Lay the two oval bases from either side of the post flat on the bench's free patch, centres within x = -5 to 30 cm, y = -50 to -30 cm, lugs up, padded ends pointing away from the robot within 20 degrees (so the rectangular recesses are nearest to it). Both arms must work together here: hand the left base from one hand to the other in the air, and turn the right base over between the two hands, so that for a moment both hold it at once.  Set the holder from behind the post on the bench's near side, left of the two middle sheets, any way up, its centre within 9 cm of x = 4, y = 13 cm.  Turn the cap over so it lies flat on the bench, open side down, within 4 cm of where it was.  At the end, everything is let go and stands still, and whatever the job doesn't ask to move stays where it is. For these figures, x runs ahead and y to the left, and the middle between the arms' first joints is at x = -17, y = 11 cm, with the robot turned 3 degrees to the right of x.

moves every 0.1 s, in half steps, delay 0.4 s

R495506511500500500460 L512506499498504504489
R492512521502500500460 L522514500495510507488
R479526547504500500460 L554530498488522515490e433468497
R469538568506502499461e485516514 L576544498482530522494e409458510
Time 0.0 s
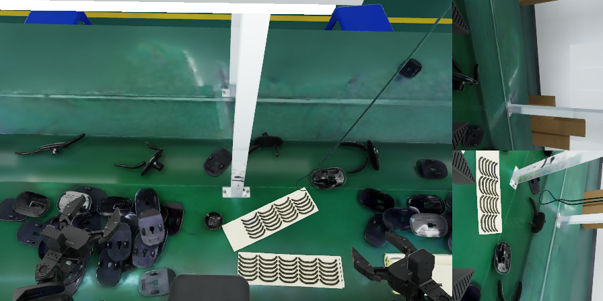C563 R605745304467559574592502540108e590758207 L415747334530526592595499469108e411764202

R453548586506500501477e478520522 L600560493477540529500
R450556592506500501487 L610566494475546533500
R446562598510500503495 L608560496479544530500
R444566597513500505500 L598554497481540528500
R446572590515504504500 L584548495483534524500
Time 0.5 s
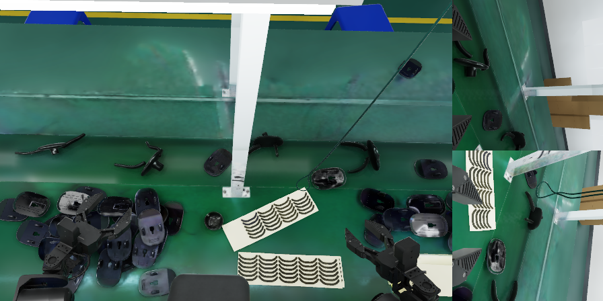C563 R601752315469557576593500538059e587761210 L426753334541539583588507453097e399759205

R447576586517506504500 L572540498484530522500
R445582583519506506500e438514489 L564536499486528518500
R446584580521506508500e454506487 L559532502488526517500e474454611
R448592574519506506500 L558534500488524517500e486458614
R448594576517508506500 L556534500488524519500
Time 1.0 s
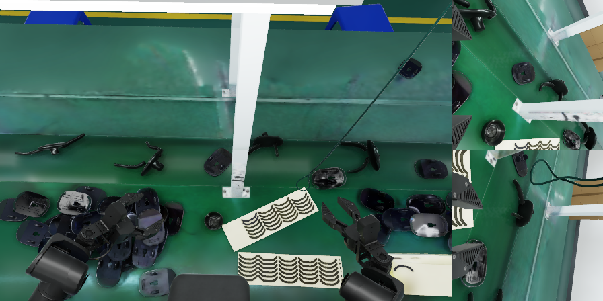C563 R589769341473546584594495533050e573769216 L452769332552566554561515422097e377747232

R446584580517508506500e481510530 L558534500488526519500
R447576582519508506500e501510542 L562530499488526519500
R444560581512506503500 L564532499486526520500
R441546583506506503500 L568534499486528520500
R440514591506508501500e498508573 L568538499486530522500
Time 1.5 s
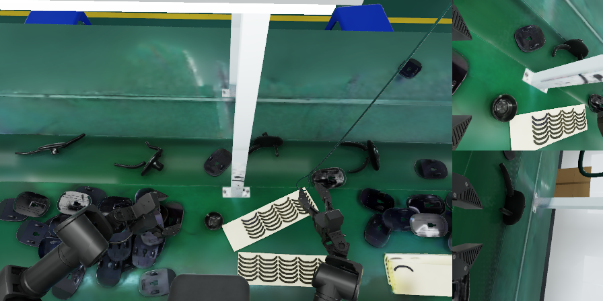C563 R579787360478530593597493525050e561772218 L465777332551578536543514411097e374740257

R440504591502508500500e506504574 L568542497484530522500
R440496581502504500500 L560538499486526520500
R448496574500504500500 L553534502488524519500
R465496552e509496547 L534522502493516513500
R477494533502502500500e527496529 L520514502497510508500
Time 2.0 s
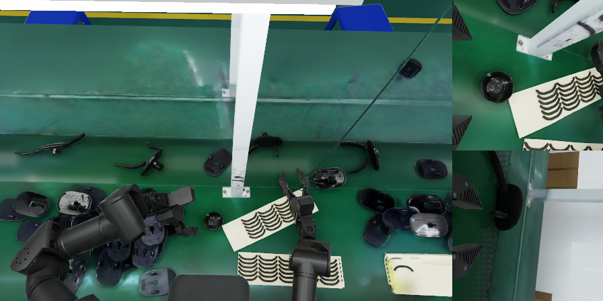C563 R567798381486521597598493516050e559774232 L482786331543589514518507402097e387737283

R491502513 L508508501
R492502505 L504502500
hold
hold
hold
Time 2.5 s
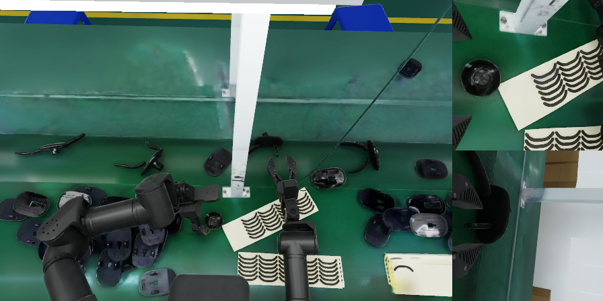C563 R558798394489521597599492513050e561774244 L491792331534594501502500400097e400731297

hold
R501502506 L502508500
R499504510 L504514500
R499508524498498502500e529492527 L508532501
R500510536e539488542 L512546501
R501510548 L514558498
R496514553500496498500 L518560496
R495510547 L516552496
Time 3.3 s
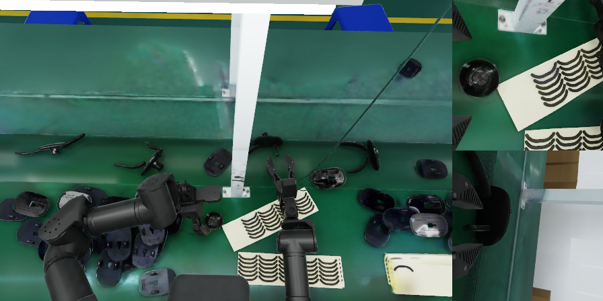C563 R557799396488521597599494513050e562773248 L493794331533594501501501400097e401732297

R496506539e519482546 L512544497
R495504525502500500460e526484531 L508528499498498500460
R498504516500498498460 L506518497498498500460
R495504507500498500460 L502508500500500500460e500494504
R498500502500500500476 L500504500500500500460e496490504
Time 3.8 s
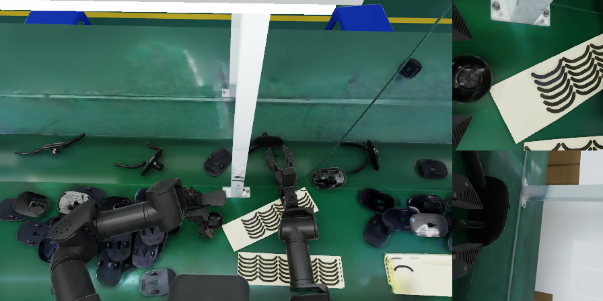C563 R557802407487521597599494515050e566770258 L496807332533594501501501400097e404737297

R498502500500500500489 L498502500500500500460
R498502500500500500489 L498502502500498500460
R498502498500500500489 L498502502500498500460
hold
hold
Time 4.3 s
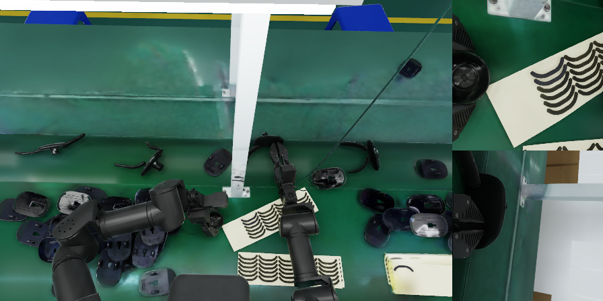C563 R557802409487521597599493515012e568768262 L497809331533594500502500400070e405737297

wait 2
R500494496 L498494500
R499488494502500500490 L498486500
R505474487506498499490 L500464500
R508462481510498499490e533500474 L504444500498500496490
R511460455510494501490e549502452 L500436500493496489490
R507466433510488501490 L494438499486492481490
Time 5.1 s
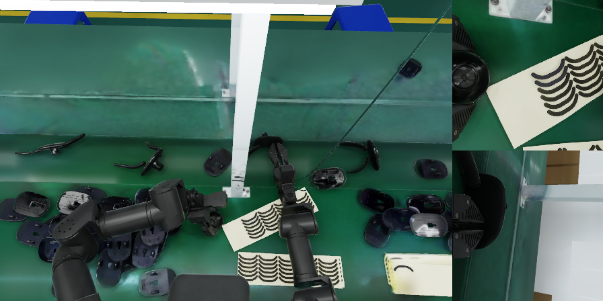C563 R556802409487521597599493515012e570768260 L496809331533594501503500400070e404737297

R507484403508480503490 L487448495477484472490
R511496384507476505490 L485456492468480465490
R514506374504476504490 L477464490464478464490e448516451
R508506372504476504490 L475464495466476462490e452516449
R489502379498478498490e531478400 L475466497466476464490
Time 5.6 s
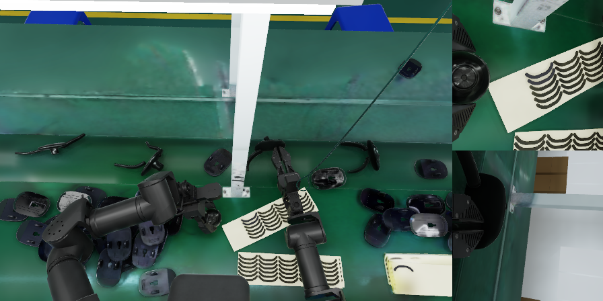C563 R557794398480513597597493521012e577769250 L495797330542591494507491401070e400735295

R473500382491480495490e527472400 L477470494466478465490
R448490389485484490490 L479470494468478465490
R434492395480486484490 L477472494470478467490
R418484396480484482490 L477472494470480469490
R418486396480484482490 L479470492470480467490
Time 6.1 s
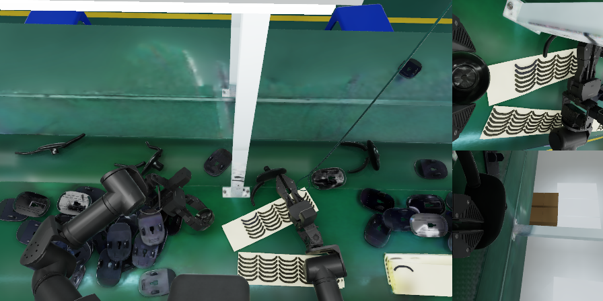C563 R556794368459511591591494541012e588765226 L490787327570568480517456412070e389739284

R416486399485484488490e514462446 L477472494470480467490
R415488401489484491490e502470447 L477476494470480469490
R413494403496482500490 L479474494471482471490
R409496403503480508490 L479476494471482471490
R409504401507480511490 L477474496473482471490
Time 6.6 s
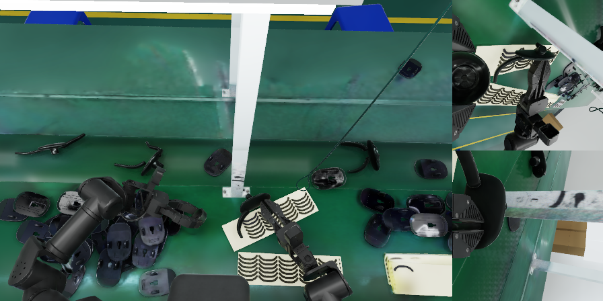C563 R538792342451532581584490554012e597754208 L485780325590538480515429431070e383743272

R407504402509480513490 L477476494473482471490
R418514410507482513490 L481478494475484475490e497518456
R427516420506484513490e471502473 L483482494477486476490e500518460
R450526445503488510490e470510483 L490484497486490481490
R468532465503494506490 L494490499493492489490
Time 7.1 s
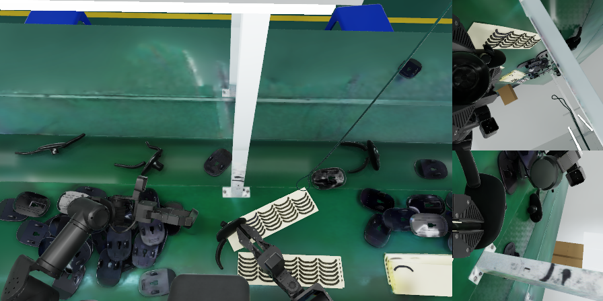C563 R516790319438529573574491566011e596748197 L480773324599509489503411454070e380746262

R487534487 L498490500497496494490
R496532498 L500494500
R500522504 L500494500
R500512502 L500494500
L500494502
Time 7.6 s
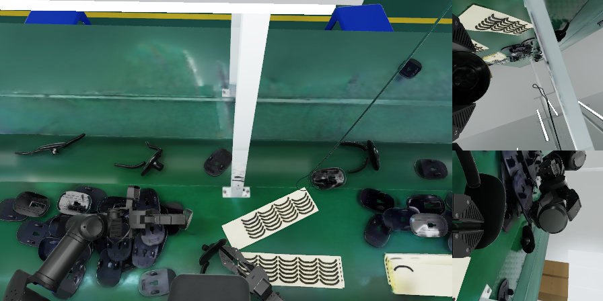C563 R503796304429521567568493573011e591749193 L476770323600493499493406468070e379748255

L502494500
R498498502 L502494500
L500496500
hold
hold
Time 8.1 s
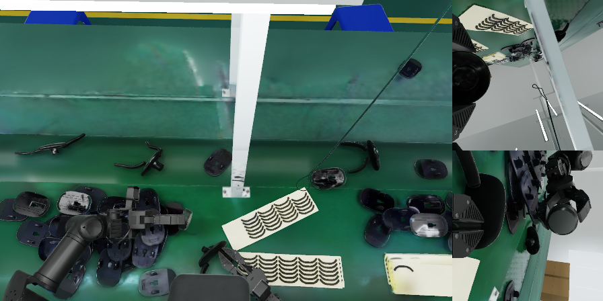C563 R503801303429521567568493573011e589751194 L476770323600493499493406468070e379748255

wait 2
R500500500500500500529
R502498500500500500529
R506488495500500500525
R511478491500500500511
R513458491501496506540 L502500502496500500490
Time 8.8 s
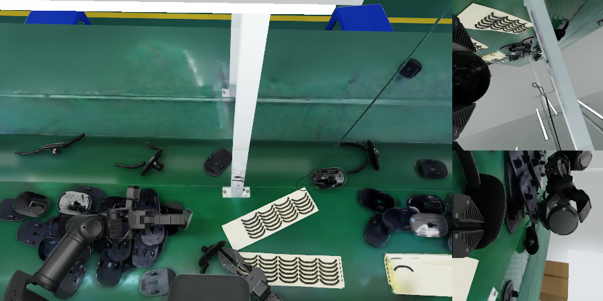C563 R502800304429520567568493573014e590750194 L476769323600492499492406467070e379748255

R513442493501492510540 L504500504492498503490
R492430517505484526540 L511502509482496504490
R470430539506476538531 L515502510472496505490
R450436574507468546520 L520502514467496508490
R436440592506462552511e441600621 L522502516465496510490
